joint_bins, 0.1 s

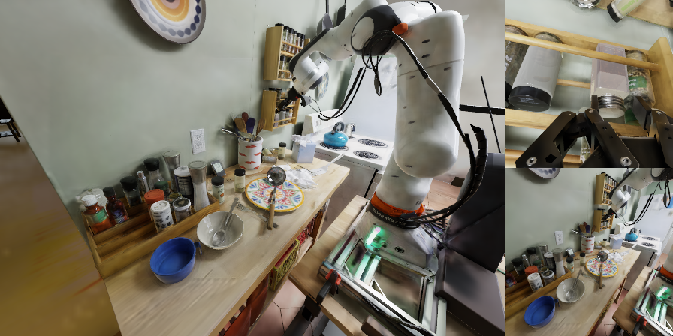R joints 7 16 -35 -103 57 139 -82, 698 -253 308, 63 16 -76, -30 95 -6, 47. Camera 7 633 457, 63 -63 -45, -69 -73 5

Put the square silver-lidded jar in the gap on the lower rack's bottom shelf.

135 114 126 114 112 144 148 134
